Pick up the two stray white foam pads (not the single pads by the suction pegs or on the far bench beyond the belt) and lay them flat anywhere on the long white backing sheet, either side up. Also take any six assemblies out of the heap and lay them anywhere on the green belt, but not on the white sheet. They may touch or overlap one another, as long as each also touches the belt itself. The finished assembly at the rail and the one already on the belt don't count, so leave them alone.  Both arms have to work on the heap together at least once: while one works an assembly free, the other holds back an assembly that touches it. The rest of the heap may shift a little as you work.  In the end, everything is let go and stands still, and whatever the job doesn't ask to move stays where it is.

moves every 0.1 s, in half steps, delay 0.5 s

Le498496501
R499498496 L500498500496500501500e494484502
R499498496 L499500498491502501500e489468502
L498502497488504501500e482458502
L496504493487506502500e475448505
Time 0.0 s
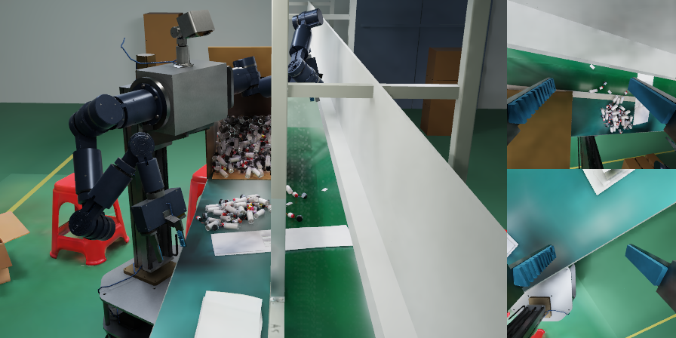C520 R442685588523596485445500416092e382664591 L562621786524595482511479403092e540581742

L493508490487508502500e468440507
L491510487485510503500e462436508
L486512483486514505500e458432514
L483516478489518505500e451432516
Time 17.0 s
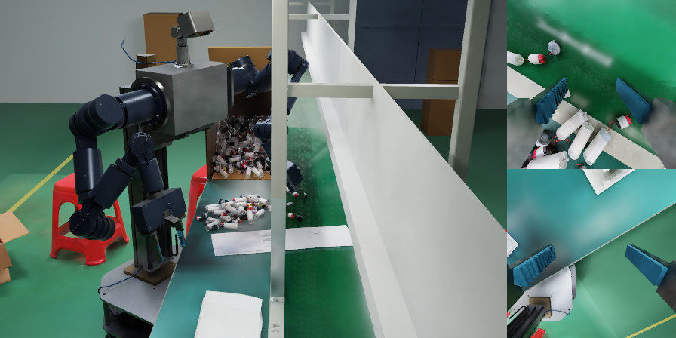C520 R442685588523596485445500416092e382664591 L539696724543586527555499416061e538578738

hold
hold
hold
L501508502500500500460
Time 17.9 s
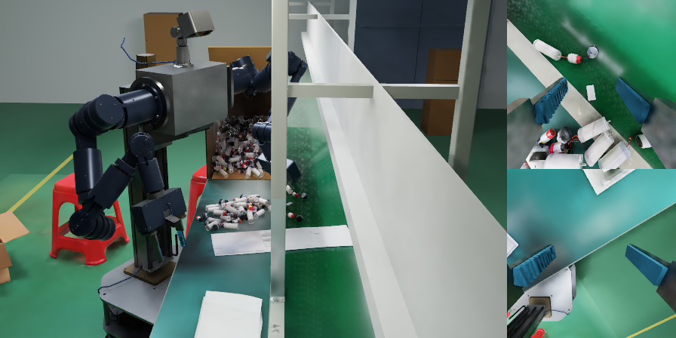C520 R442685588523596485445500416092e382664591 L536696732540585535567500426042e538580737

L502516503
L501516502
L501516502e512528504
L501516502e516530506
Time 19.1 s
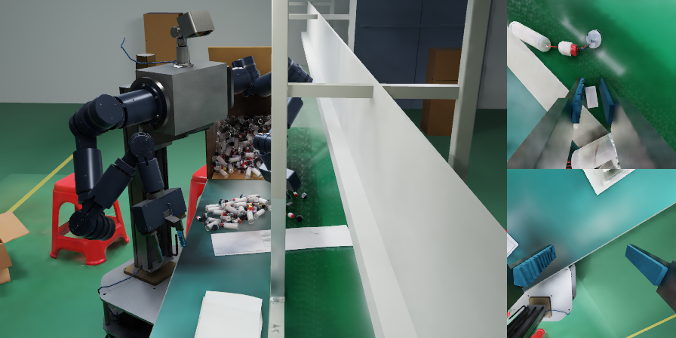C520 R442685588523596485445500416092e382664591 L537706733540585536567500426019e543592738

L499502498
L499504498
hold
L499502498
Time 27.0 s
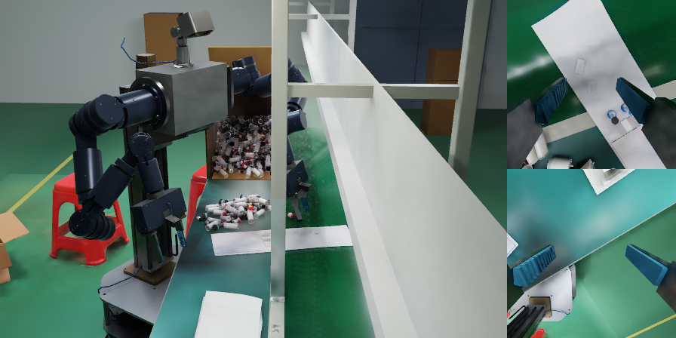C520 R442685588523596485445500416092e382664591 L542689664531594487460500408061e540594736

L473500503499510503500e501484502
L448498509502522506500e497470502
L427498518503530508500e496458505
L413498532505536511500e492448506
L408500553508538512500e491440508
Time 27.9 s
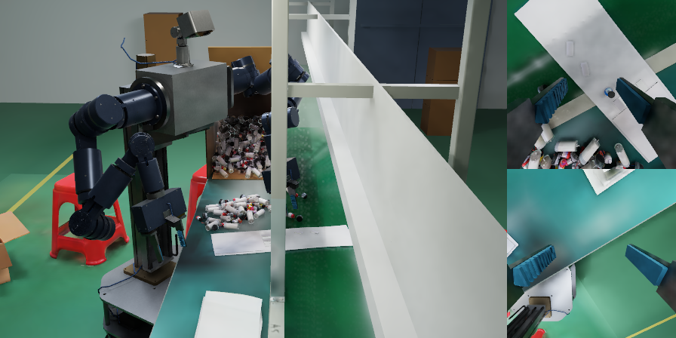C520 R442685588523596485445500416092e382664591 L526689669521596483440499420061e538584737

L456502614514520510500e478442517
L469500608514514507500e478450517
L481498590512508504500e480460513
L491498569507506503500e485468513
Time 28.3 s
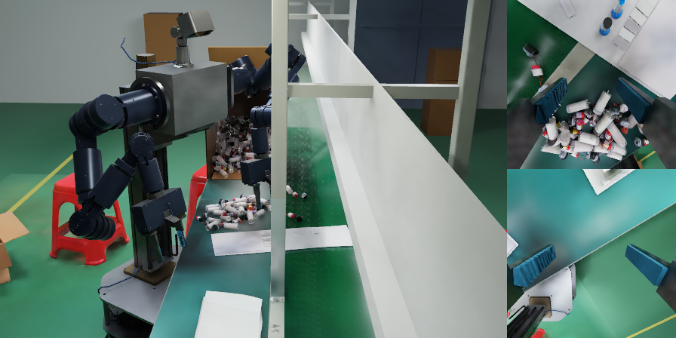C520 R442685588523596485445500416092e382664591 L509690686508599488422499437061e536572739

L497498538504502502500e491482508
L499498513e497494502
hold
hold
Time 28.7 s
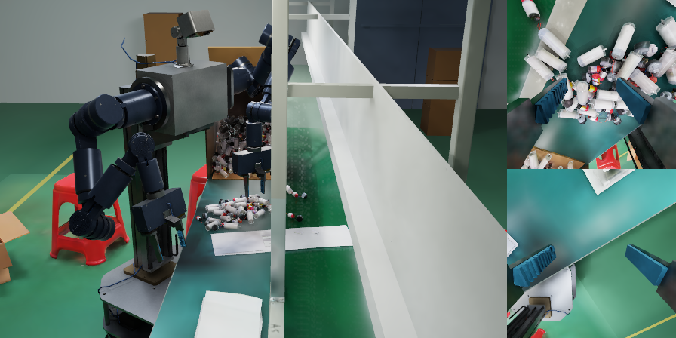C520 R442685588523596485445500416092e382664591 L500690713501600499414500448061e531560742

hold
hold
R506502506503502501500e506502501
R525510519510506501500e521504505
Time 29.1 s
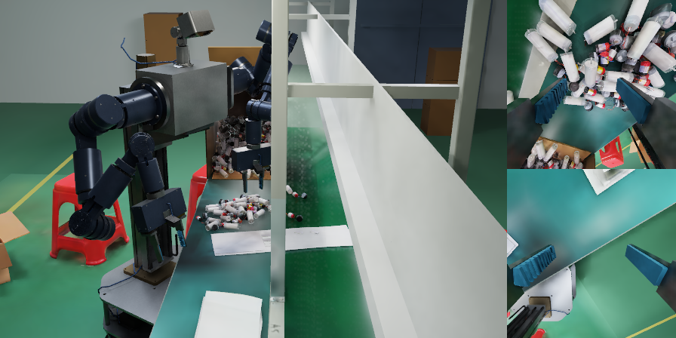C520 R442685588523596485445500416092e382664591 L499690718500600501414500450061e530557744

R548520540519510499500e538508513
R570528561526516499500e552510520
R586532582533520502500e570508525
R598528603538522506500e584504532
R606524622540524509500e594500540
R606516636541524514500e598492545
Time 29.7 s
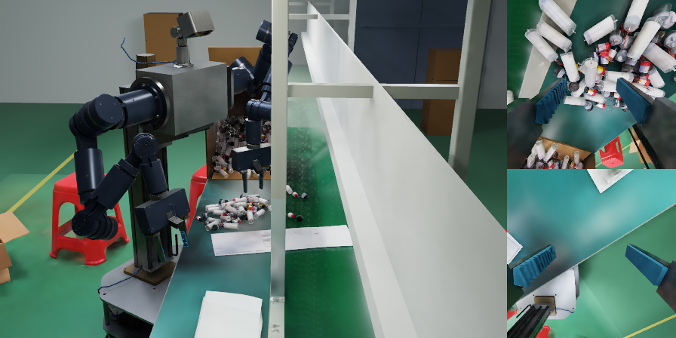C520 R447688592522597491441506419092e387664593 L499690718500600501414500450061e529557744

R601506647539526519500e600484551
R591500653537526523500e597476555
R579490657534524525500e591470557
R565486654526524528500e586464560
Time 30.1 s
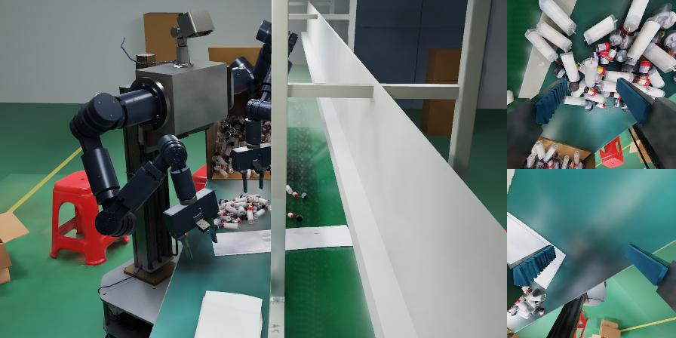C520 R468694614518597514427523436092e403665600 L499690718500600501414500450061e530557744

R552482641522524529500e575462558
R537480627516522528500e564462556
R526482610512518525500e553464551
R519484589509514520500e541468543
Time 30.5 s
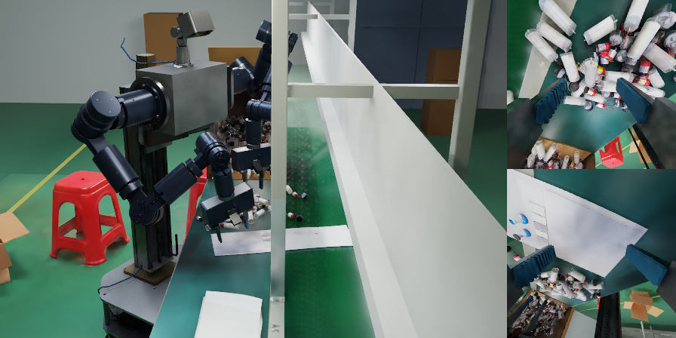C520 R486695643509593536413525458092e422661610 L499690718500600501414500450061e529557744

R511490563504510517500e528474531
R506492537501506509500e517484518
R503496512e504496507
hold
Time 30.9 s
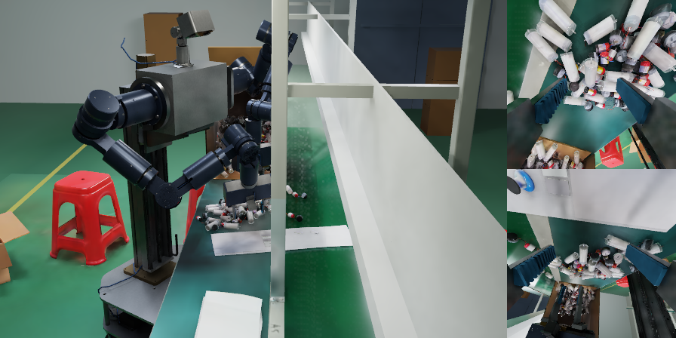C520 R496692675496586551402507479092e438653622 L499690718500600501414500450061e529557744

hold
hold
hold
R498508501500498500460 L502502499500504500469
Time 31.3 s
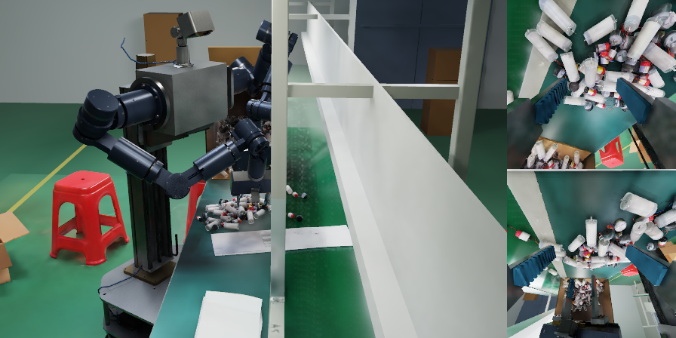C520 R498690684492585553401500485092e442649627 L499690718500600501414500450061e529557744

R498514501500498500460 L503506498500506500469
R500516500500498500460 L505506497500502500487
R500516500500498500474 L505504497
R499516503500498500489e498498487 L503506498
R499516503e499496484 L503506498
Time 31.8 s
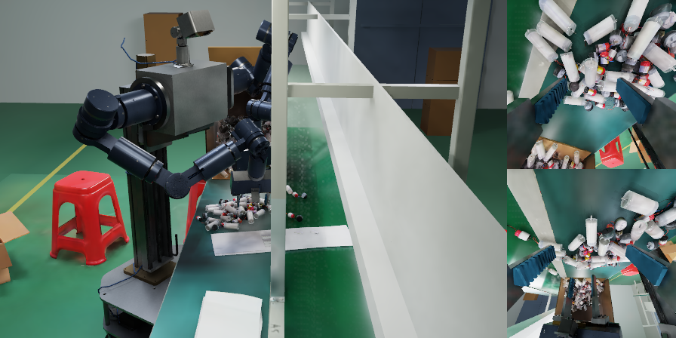C520 R498690684491585553401500484073e442649628 L499690718500600501413500451043e530557744

R500516500 L502506499
R500516500 L500506500
R500516500500498500500 L500506500
R500516500 L500506500
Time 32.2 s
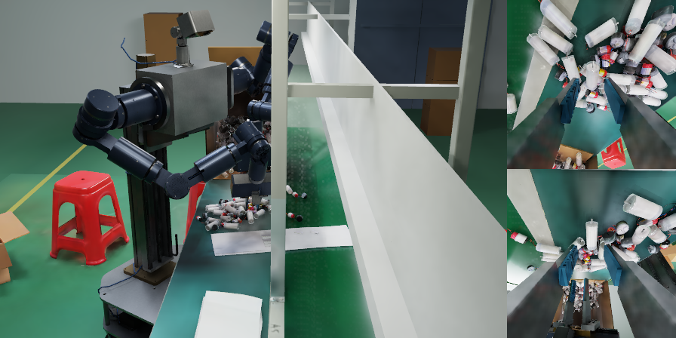C520 R498694685491585553402500482032e442649627 L500691717500600501413500451031e530557743

R498516501 L500504500e512510499
R498516501500498500500 L499504498e512512499
R500510500e504492488 L502504499
R500508500e503492486 L502504499
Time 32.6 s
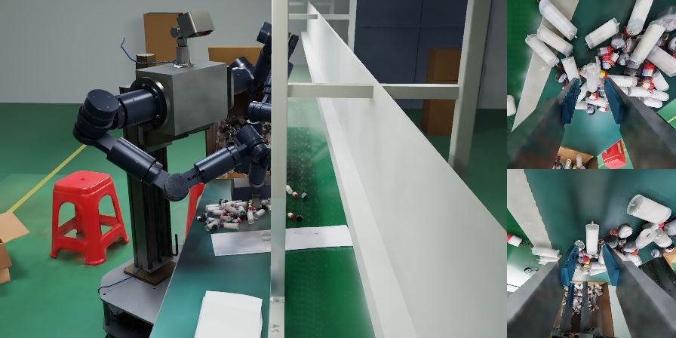C520 R498697685490585552402500482031e442650626 L501692717500600501413500451031e530558743

R502512499500498500500 L500504500
R500510500
R500506500 L502504499
R500508500 L502508499
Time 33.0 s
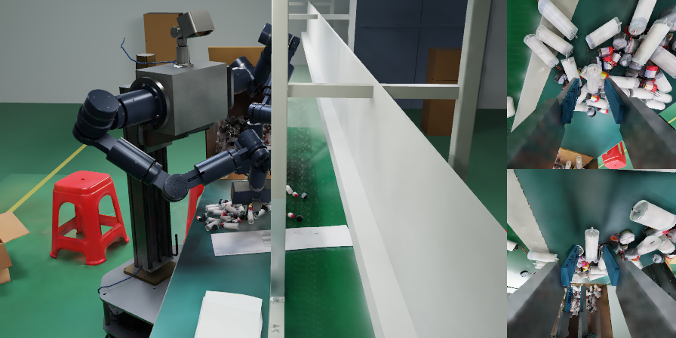C520 R498700685490585552402500481031e441650627 L501693717500600501413500451031e531560743

R500508500 L500510500
R500506500 L500508500
R500508500 L500508500e511514498
R500508500e501496490 L500508500e513514498
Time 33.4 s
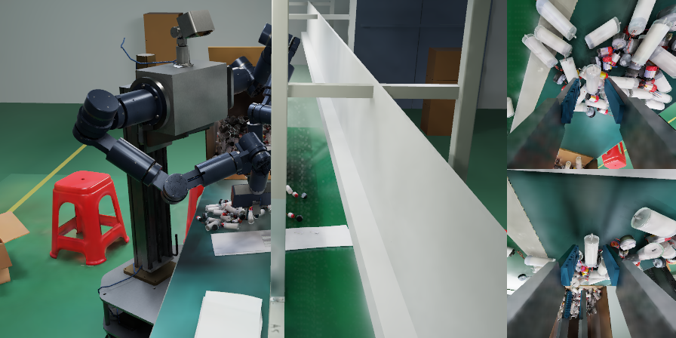C520 R498702685489585552402500480031e441649625 L501694717500600501413500451031e531560742

R500504500e502494489 L499504498
R500504500 L499504498
R500506500 L500506500
R500504500 L500506500
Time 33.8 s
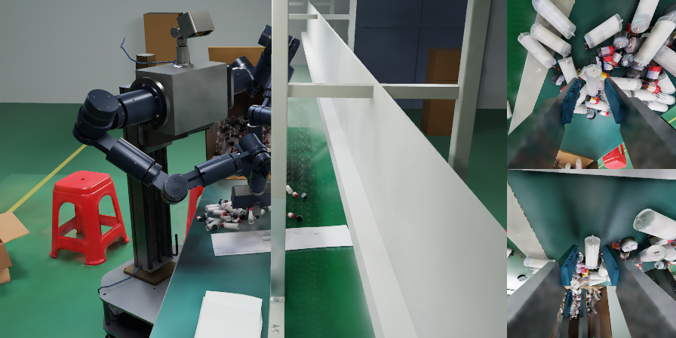C520 R498703685489584552402500480031e441649625 L501696717500600501413501451031e532561742

R500504500 L502504499
R500504500 L502504499
R500504500 L500506500
L500504500e513512501
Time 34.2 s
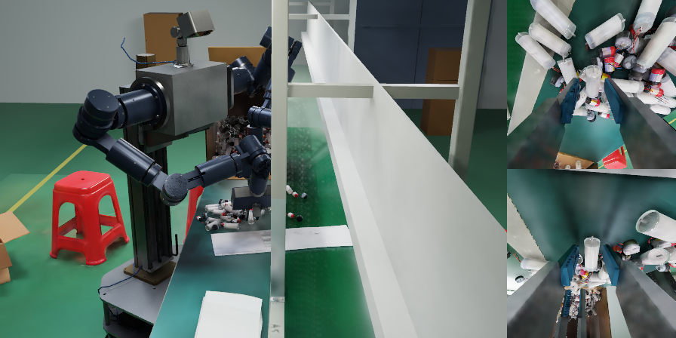C520 R498704685489585552402500480031e441649624 L501696717500600501413500451031e533563741

R500504500 L500504500e516514502
R500506500 L500504500
R500504500e502494489 L500506500
R500502500e502494489 L500504500
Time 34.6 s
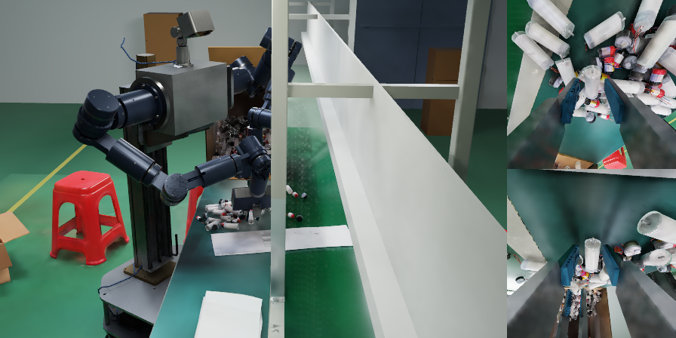C520 R498705685489585552402500480031e441649624 L501697717500600501413500451031e533564741

R501504497 L500504500
R499504498 L502504499
R500504500 L500504500
L500504500
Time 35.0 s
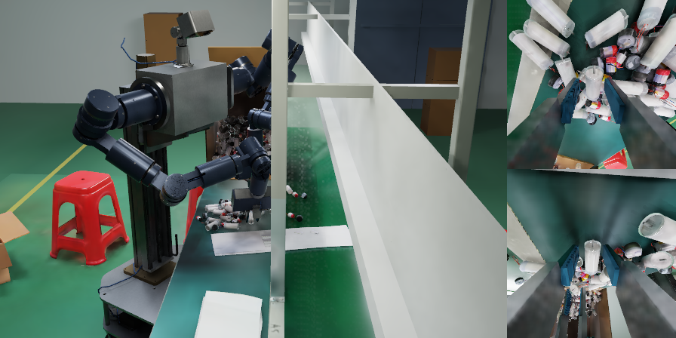C520 R498706686489584552402500480031e441649624 L501698717500600501413500451031e534565741

R500502500500500500479 L500502500500502500480e510510501
R500500500500500500479 L500502500500502500480e510508501
R500500500500500500492 L502502499500500500492
R500500500500500500492 L501500497500500500492
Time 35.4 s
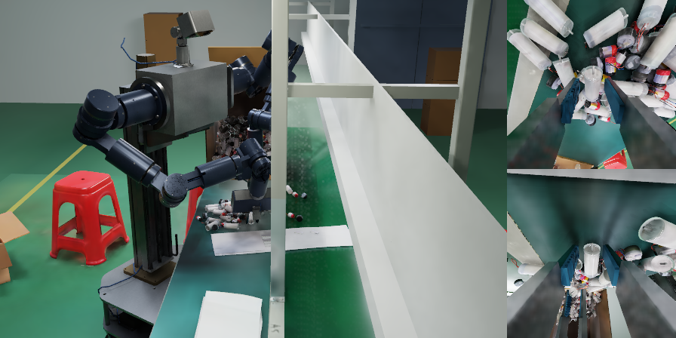C520 R498707685489585552402500480031e441649623 L501699717500600500413500451031e535566741

R500500500500500500492 L499500498500500500492
hold
hold
hold
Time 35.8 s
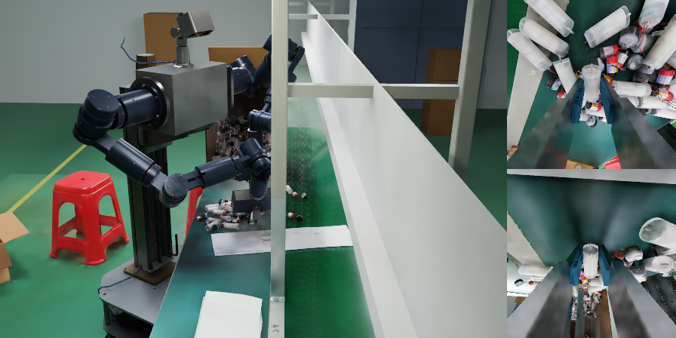C520 R498707685489585552402500480019e441649623 L501700717500600501413500452019e535567741

hold
L501500497
L501498494
L503498493
L502498492
L500496493
L501494494
L502492496
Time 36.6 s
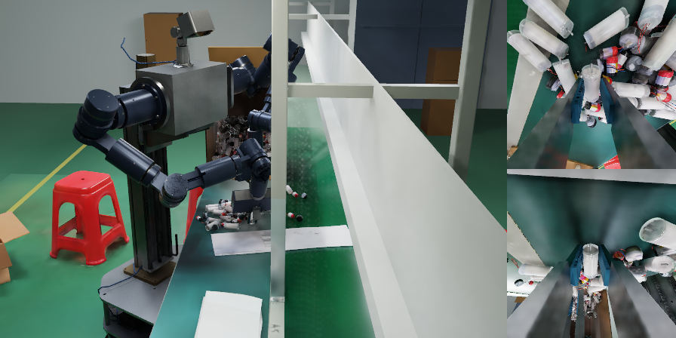C520 R498707685489585552402500480019e441649623 L501699716500600501413501451019e535567741

L501490497
L499466498
L499446498
L519434497
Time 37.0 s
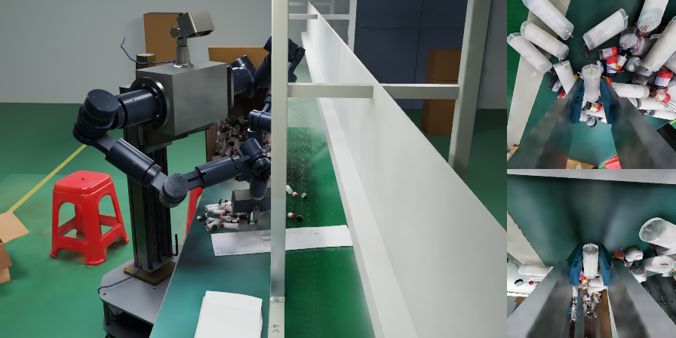C520 R498707685489585552402500480019e441649623 L501699716500600502413501451019e536567741

L538426499
L545434499
L549446498e511458545
L531470499e497470524
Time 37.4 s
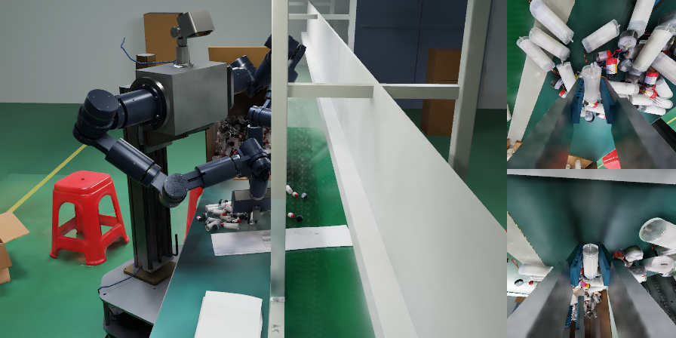C520 R498707685489585552402500480019e441649623 L501692715500600501413500451019e538564745

L509492499
hold
hold
L512508497499496498490e499502498
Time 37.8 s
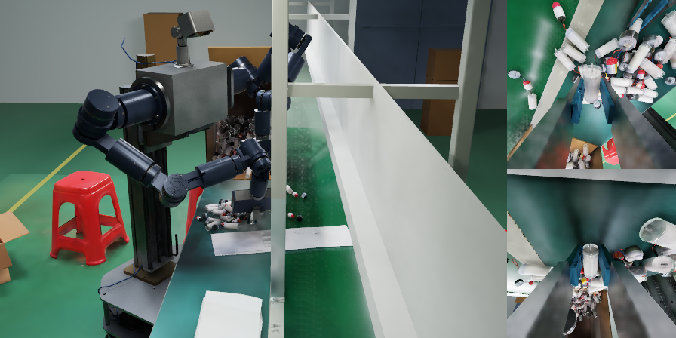C520 R498707685489585552402500480019e441649623 L510678715499600501412500452019e542557753

L548526489497480492490e500510493
L594546485496462483490e503520486
L630560485493452476490e502526482
L650562493491448472490e500528478
L656556506491450472490e498528479
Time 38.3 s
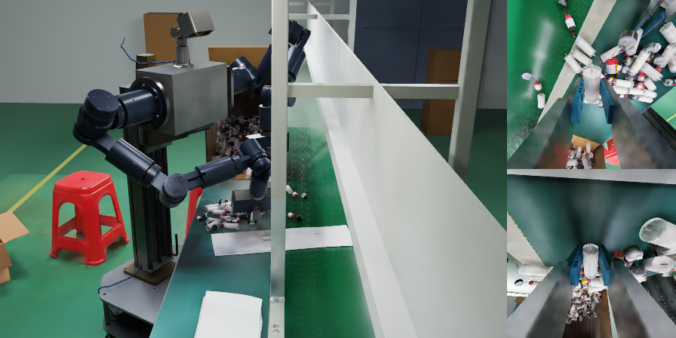C520 R498707685489585552402500480019e441649623 L512677714500600500413500451019e542554755

L643544512492460474490e498526482
L617530513492470477490e500522486
L567516510495482486490e499512491
L525506505499494496490e498504497
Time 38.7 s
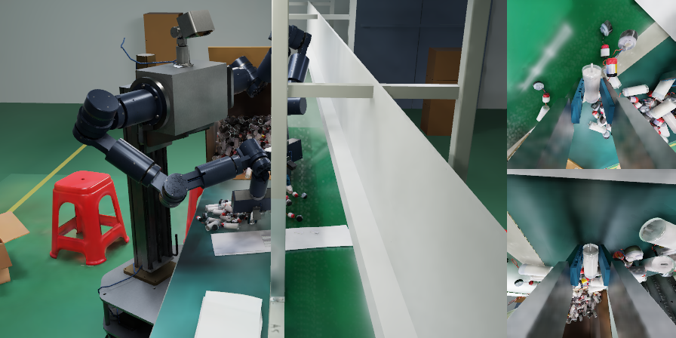C520 R498707685489585552402500480019e441649623 L534688711515599498433508426019e542558753

L503500501
hold
hold
hold
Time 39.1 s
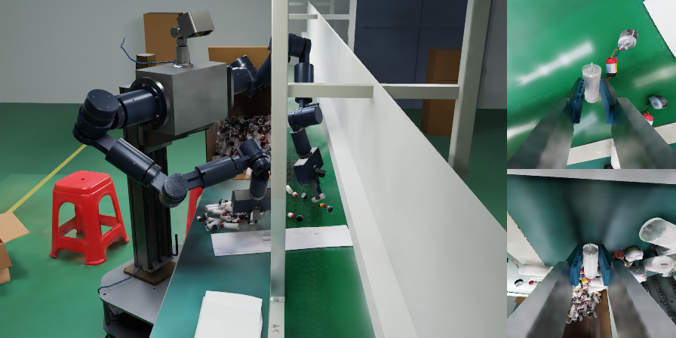C520 R498707685489585552402500480019e441649623 L563696713534594499459513410019e542563749

R500474500
R500450500
R496430501
R488420501
R478426500
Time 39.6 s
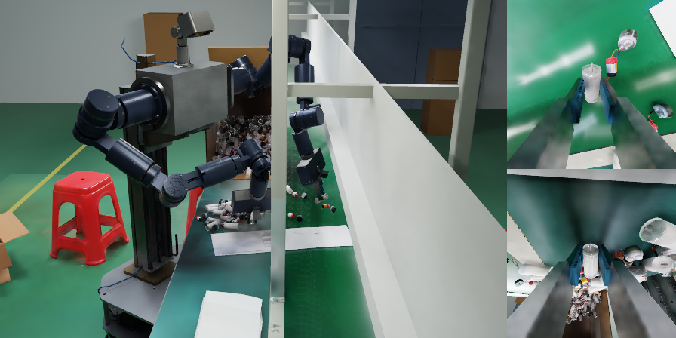C520 R498707685489585552402500480019e441649623 L563696714534594499460513409019e542563749

R471434500
R484464501
R497492499
hold
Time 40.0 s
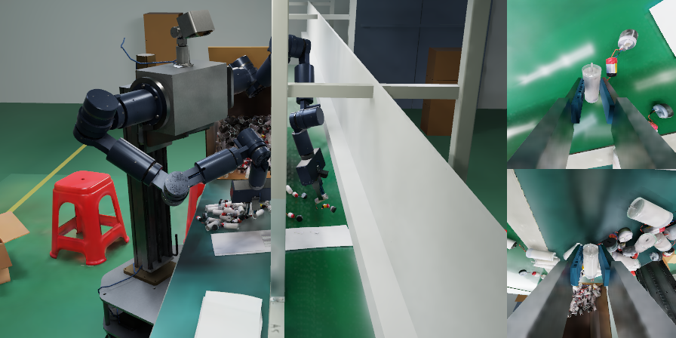C520 R497696685489585552402500480019e443647621 L563696714534594499460513409019e542563749

hold
R516502494500508500490e500500500
R558506478499528498490e502498499
R607510452499554498490e502498499
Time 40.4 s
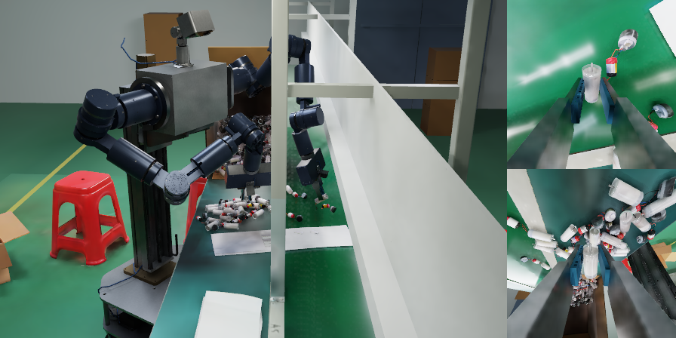C520 R492685686489584553402500480019e443645619 L563696714534594499460513409019e542563749

R644514420500576500490e503498501
R659522386500590500490e502498499
R653528358499594498490e502498499
R635536339500592500490e502500499
R609542333502586499490e503498501
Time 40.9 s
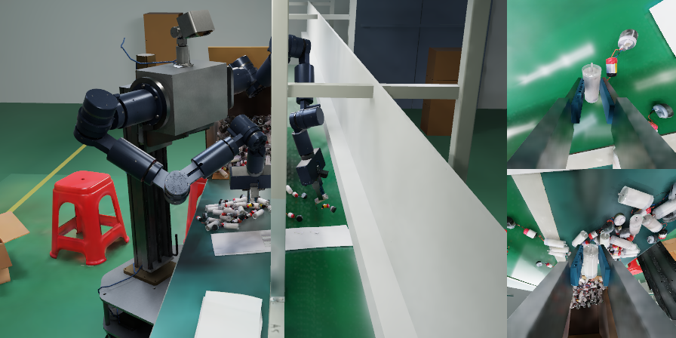C520 R505686680501585553400500502019e443645619 L563696714534594499460513409019e542563749

R579546341499576498490e500500500
R552542366500562500490e503500501
R531532402500544500490e503498501
R515520444499524498490e501500502
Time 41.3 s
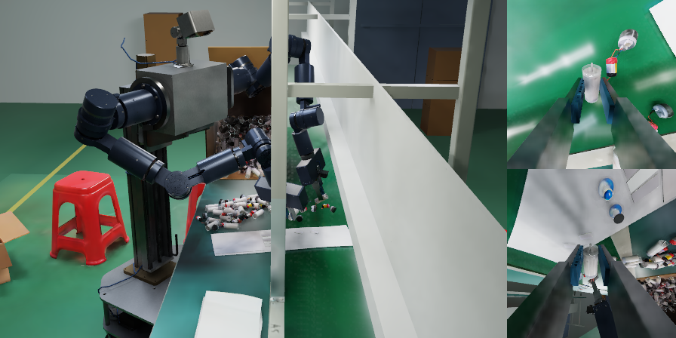C520 R538693650535585539426499567019e444645618 L563696714534594499460513409019e542563749

R505506482499508498490e500502500
hold
hold
hold
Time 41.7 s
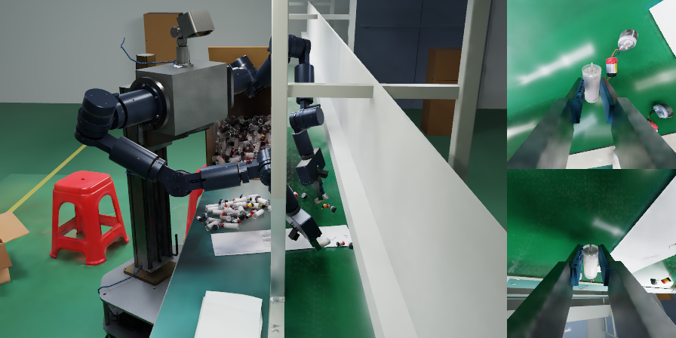C520 R550701623549585520463499593019e444644618 L563696714534594499460513409019e542563749

hold
R500508500 L500508500
R500516500 L500516500
R500518500 L500518500
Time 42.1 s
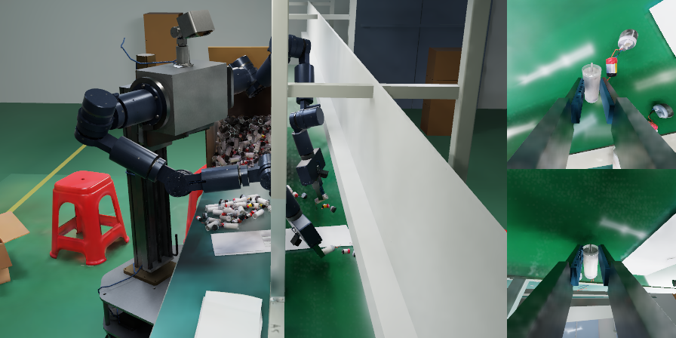C520 R552703619550585516470500595019e445644618 L563696714534594499460513409019e541563749

R500518500 L500516500
R500512500 L500512500e514514503
R500508500 L500508500e516512506
R500504500500500500514 L501504502500502500514
R498500501500500500512 L501500502500502500512
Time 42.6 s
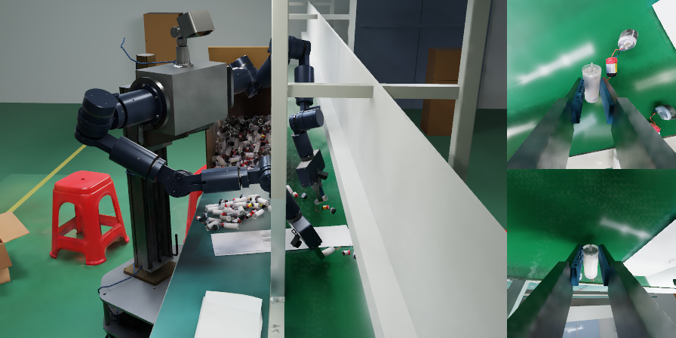C520 R552705618551585516470500595019e444645619 L563699714534594499460513409019e542565748

hold
R500498500 L502498499
R500476500e503490486 L499476498
R500454500e503486483 L497454499e508472526
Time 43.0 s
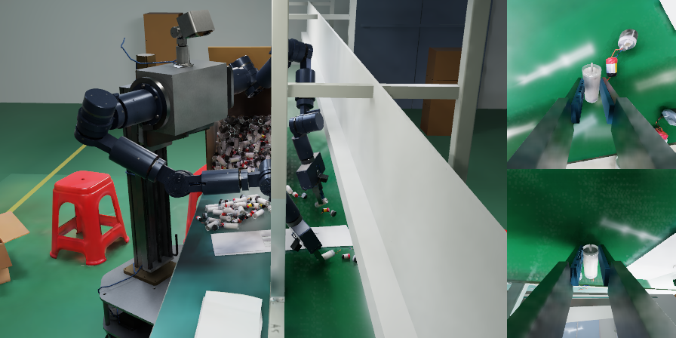C520 R552707618551585516470500595027e444645619 L564700714534594499460513409028e543567748

R502444499 L493442500e503462529
R500438500 L484438501
R500464500 L490464499
R501492497 L500492500
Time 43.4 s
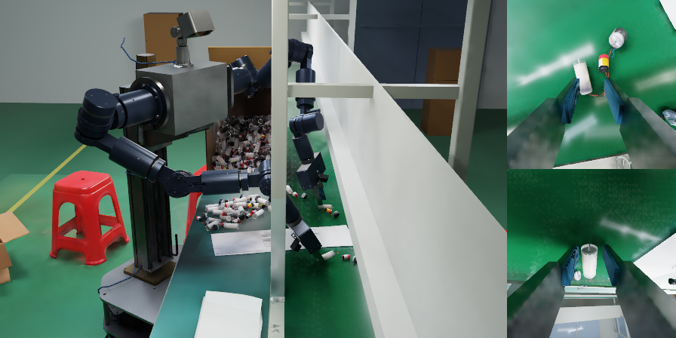C520 R551706620550585517470500595031e444644618 L563699714534594499459513410031e543565749

hold
hold
hold
L466504496502508506500e495498496
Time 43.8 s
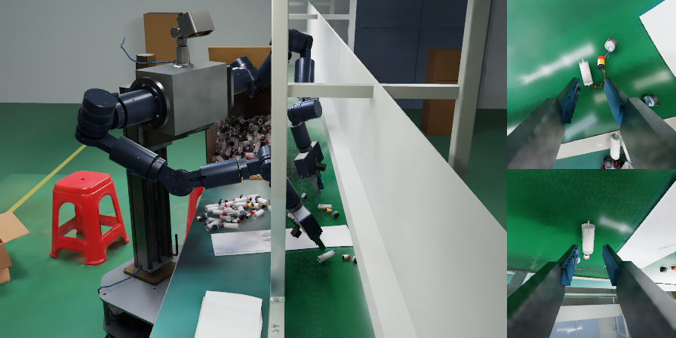C520 R552694619551584516469500595031e445642616 L561688713534594498460513409031e543559753

L386512495505526521500e483494490
L308516504510544537500e473488482
L278508522511554541500e466488477
L304500535510548537500e468488481
L375498529507530524500e478494486
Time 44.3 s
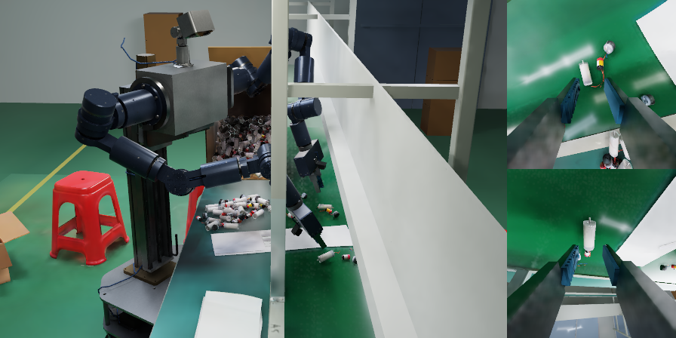C520 R552694619551585516469500595031e445642616 L559689714532595498457513410031e542558753

L454498514503510508500e491498494
L492498503
hold
hold
